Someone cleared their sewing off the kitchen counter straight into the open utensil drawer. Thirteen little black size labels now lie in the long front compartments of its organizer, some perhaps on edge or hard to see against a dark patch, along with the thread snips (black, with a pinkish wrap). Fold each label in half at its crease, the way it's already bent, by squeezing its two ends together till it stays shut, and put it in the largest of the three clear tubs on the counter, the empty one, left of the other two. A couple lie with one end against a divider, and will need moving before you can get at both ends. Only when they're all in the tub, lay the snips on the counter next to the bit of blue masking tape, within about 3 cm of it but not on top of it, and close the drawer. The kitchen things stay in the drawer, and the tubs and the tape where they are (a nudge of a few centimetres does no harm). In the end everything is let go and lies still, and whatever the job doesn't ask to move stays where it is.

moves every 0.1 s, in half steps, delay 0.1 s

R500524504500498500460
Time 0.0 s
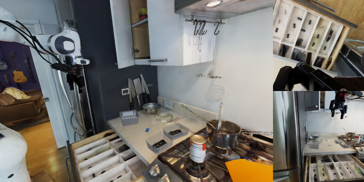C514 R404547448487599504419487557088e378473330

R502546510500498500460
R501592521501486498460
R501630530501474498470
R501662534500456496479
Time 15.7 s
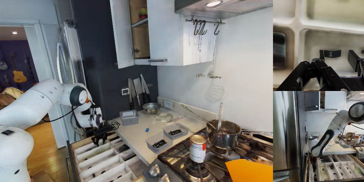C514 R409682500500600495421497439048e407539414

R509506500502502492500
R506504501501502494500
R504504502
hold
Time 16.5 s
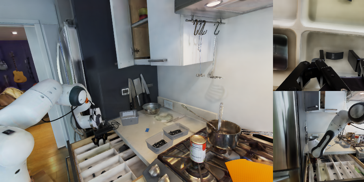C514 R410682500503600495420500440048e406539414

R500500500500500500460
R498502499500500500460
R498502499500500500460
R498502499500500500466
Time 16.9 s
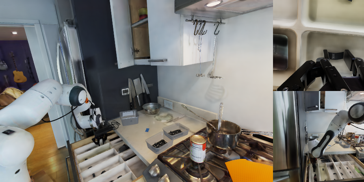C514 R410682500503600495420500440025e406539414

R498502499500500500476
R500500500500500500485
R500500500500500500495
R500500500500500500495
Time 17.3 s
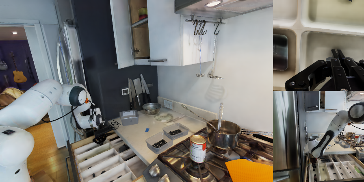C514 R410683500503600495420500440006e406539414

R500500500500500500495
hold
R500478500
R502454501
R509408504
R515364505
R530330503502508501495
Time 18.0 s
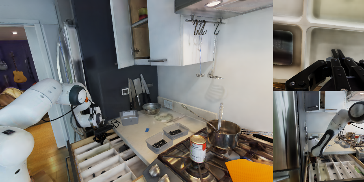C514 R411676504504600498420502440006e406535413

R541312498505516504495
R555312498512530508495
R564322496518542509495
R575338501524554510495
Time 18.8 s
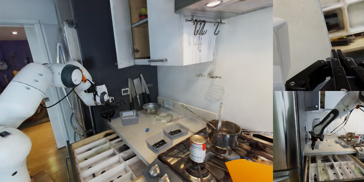C514 R437628519507597523402511484006e411512402

R623416544536570509495
R631444555533562510495
R638466568530556508495
R631512573523542507495
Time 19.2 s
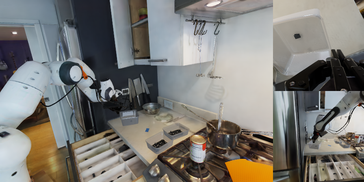C514 R456617526515592536402509519006e413513402

R625554577517530506495
R595590564513518506495
R572608553509510504495
R546596538505504504495
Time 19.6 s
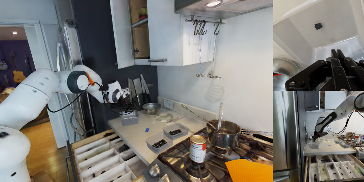C514 R471626534519590540405507531006e417525406

R530572530505502504495
R519544525505502503495
R515524519505502503495
R512510512
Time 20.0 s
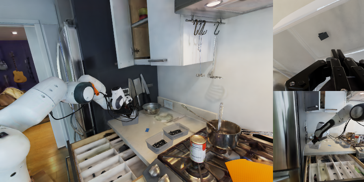C514 R474636536519589540405506531006e420537409

R509502509
R508498506
R507496504
R507498504
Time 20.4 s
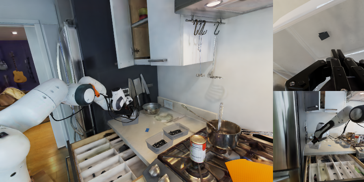C514 R474637537520589541405506531006e420539410

R505500503
R506500501
R504502500
R505502498
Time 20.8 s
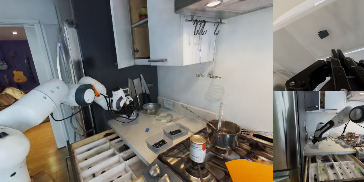C514 R474636538519589542406505533006e420539410

R504500497
hold
hold
hold
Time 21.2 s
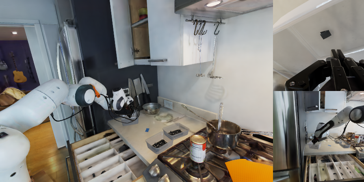C514 R475637537519589542406505533006e420539410

hold
hold
hold
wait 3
R501498498499500502514
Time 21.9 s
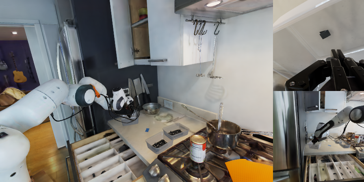C514 R475637537518589542405505532006e420539409

R500498500499500502511
R497476492500500500510
R495458487
R477424464
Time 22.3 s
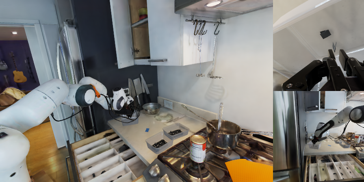C514 R475635538518589542405504532016e420536409

R461396439
R428392402495498502500
R400400371489498504500
R374430347482496505500
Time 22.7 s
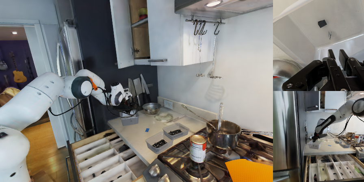C514 R470621533517589542405504531016e417523405

R360458331479496506500
R352488325474496507526
R354508324471496508526
R357526328469496509522
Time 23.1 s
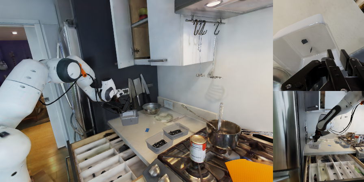C514 R450617516511594533403503525029e410504397

R363534333467496508513
R369544340465496507500
R374552347466494506500
R380562354469496505500
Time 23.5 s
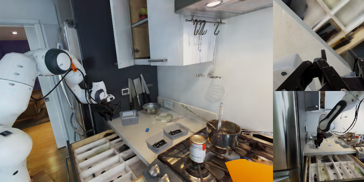C514 R429625497504599516402500519042e404496391

R385568362471496504500
R391578367477498502500
R395586373479498501500
R400596380487502498500
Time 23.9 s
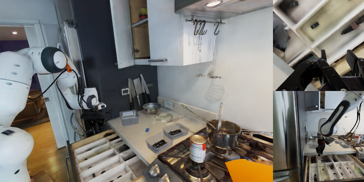C514 R410637480498600502401498514042e400495391

R406606392495504497500
R419622407500504496500
R429632417500504496500
R453626437503506495500
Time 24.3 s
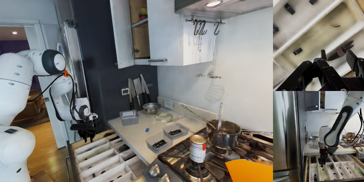C514 R395653467498600499401498513042e397499395

R474614454503506495500
R492586471503506495500
R503564484503506495500
R509534495503504495500
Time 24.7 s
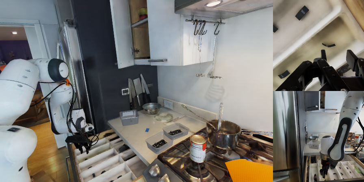C514 R390669461497600498401498514042e394506402

R511516501504504495500
R511504501504504495500
R510500498504504495500
R509500495503504495500
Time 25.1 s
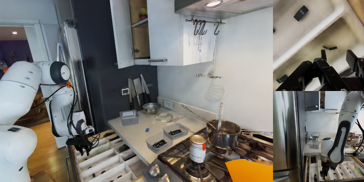C514 R390671462498600499401498514042e394509404

R509500495503504495500
R507502495503504495500
R502502492
R498502490
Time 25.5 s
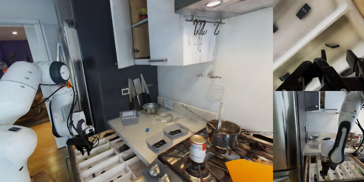C514 R392671462500600500401500515042e394509404

R498500490
R501498494
R502496496
R503496499
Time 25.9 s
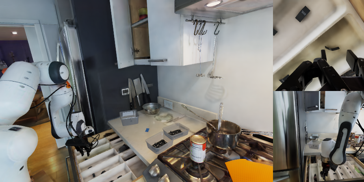C514 R391671461500600500401500516042e393509404

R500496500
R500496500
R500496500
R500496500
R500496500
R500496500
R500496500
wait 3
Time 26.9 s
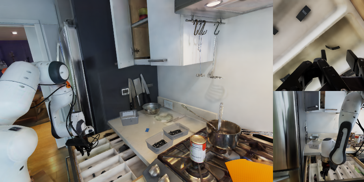C514 R392671461500600500401500516042e393509404

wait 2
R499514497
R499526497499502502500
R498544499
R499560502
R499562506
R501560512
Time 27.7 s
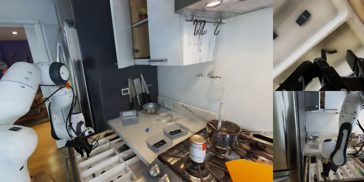C514 R391674459500600499401500516042e393511405

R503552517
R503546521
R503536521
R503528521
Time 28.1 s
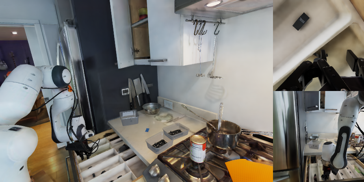C514 R391679458500600499401500516042e393514407

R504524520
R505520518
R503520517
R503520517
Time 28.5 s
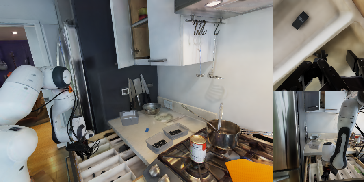C514 R391679459500600499401500516042e393515408

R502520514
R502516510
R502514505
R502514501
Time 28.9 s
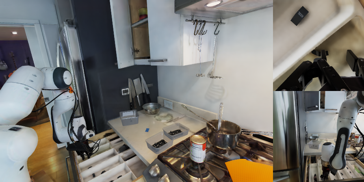C514 R391680461500600500401500516042e393517409

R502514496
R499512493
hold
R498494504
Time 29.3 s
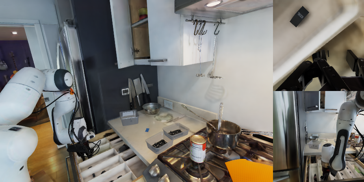C514 R392682460500600500401500516042e393518409

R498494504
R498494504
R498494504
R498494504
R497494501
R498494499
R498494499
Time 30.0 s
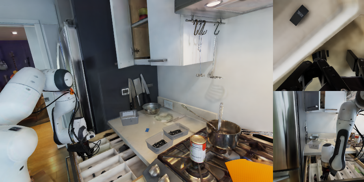C514 R392682461500600500401500517042e393517409

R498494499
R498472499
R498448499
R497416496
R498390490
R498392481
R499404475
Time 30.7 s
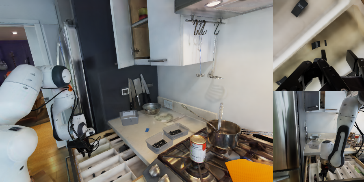C514 R391672464500600502401500517042e393512406

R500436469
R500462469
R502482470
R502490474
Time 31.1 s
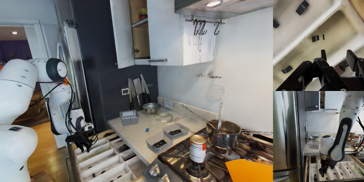C514 R391665464501600501401500517042e392505402

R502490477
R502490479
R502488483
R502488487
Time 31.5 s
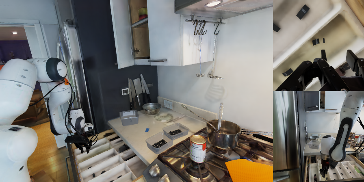C514 R391665461500600500401500517042e393504401

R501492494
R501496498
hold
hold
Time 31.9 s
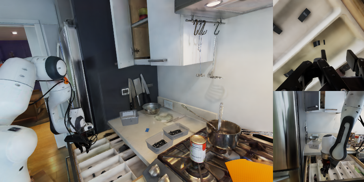C514 R391664460500600500401500517042e393503400

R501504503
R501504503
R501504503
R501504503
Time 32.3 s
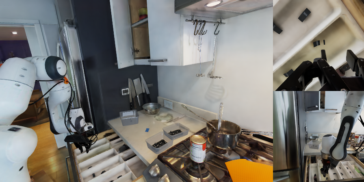C514 R391664460500600500401500516042e393502399

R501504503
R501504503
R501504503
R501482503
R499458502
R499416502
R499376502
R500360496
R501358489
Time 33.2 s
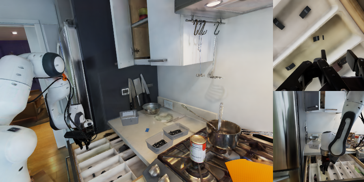C514 R391653463499600500401499516042e393497394

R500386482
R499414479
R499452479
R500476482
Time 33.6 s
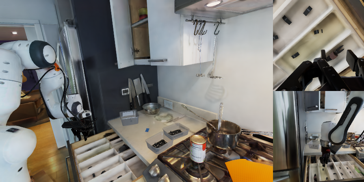C514 R391637462500600500401500516042e393488384

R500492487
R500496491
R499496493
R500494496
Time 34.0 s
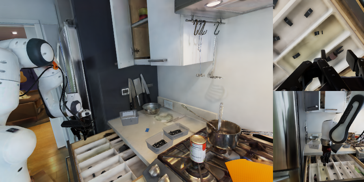C514 R391637461500600500401500516042e393487382

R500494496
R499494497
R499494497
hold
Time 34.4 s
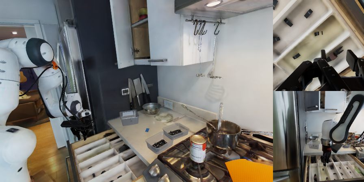C514 R391637461500600500401500516042e393486382

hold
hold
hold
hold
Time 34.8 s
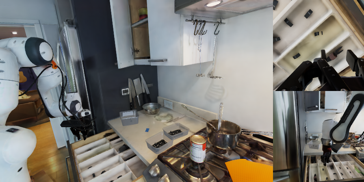C514 R391636461500600500401500516042e393486381

R509524504496498500480
R518546509489496499480
R531586515464486500484
R541620525441474502494
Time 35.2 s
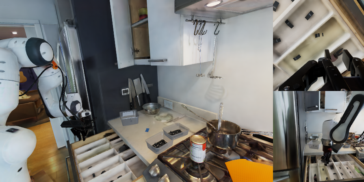C514 R392639458499600494401500514021e394490386

R545644540429468503500
R548664552427466504500
R540660551445474502500
R534650548465482499500
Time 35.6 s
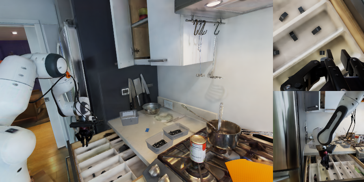C514 R396654459499592460400498499022e397505400

R530622539482490496500
R526594528490492493500
R523568522495494493500
R520554519497496492500
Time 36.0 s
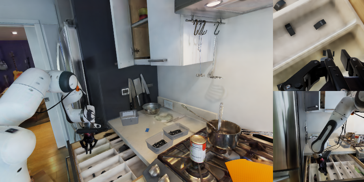C514 R397669461498589454400496497022e399521410

R522538515497496492500
R520530514498496490500
R521524512498496490500
R521520512498496490500
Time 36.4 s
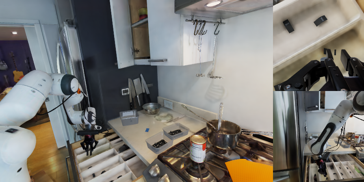C514 R397672462498589454400496497022e399524411

R520520510498496490500
R520520510498496490500
R516520508497496492500
R508516506499498493500
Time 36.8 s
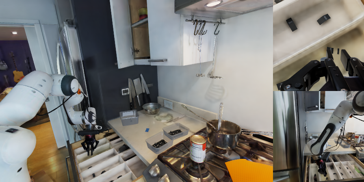C514 R400673463501588453400498495022e399526412

R503510504
hold
hold
R502494501
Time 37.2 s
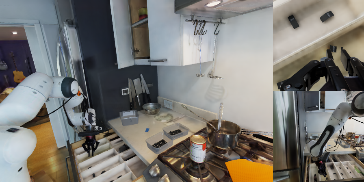C514 R400675463503588453400500494022e398528413

R501494498
R501494498
R500494496
R499494497
R499494497
R499494497
R499494497
R499504493
R499514488
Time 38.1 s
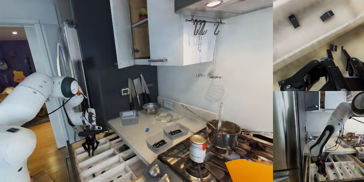C514 R400674464503588453400501495022e397528413

R500522482
R499528479
R501532480
R501534485
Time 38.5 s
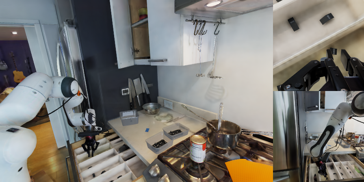C514 R400676461503588452400501494022e397528413

R501534489
R501534494
R500528496
R500524500
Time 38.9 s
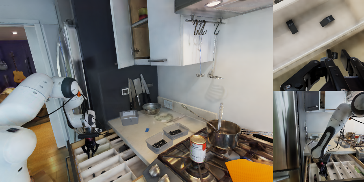C514 R400678459503587452400501494022e398528413

R500520500
R501518503
R501518503
R501518503
R500516500
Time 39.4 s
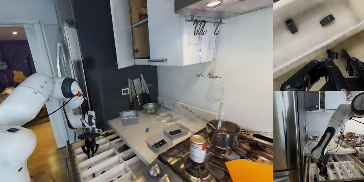C514 R400679460503588452400501494022e398529413

R501512498
R500508500
hold
hold
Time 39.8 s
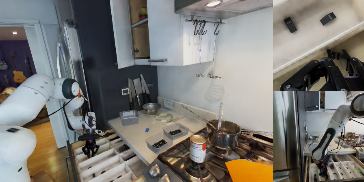C514 R400681459503588453400500495022e398530413

hold
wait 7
R499498502499500502478
R499500502499500502478
R498500499499500502482
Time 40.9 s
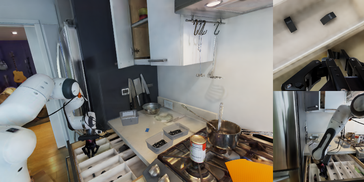C514 R400681460503588453400500495010e398530413

R498500499499500502491
R499504497499500502493
R500506496497500501494
R500504496497500501494
R500502496
R501498498
R500494500
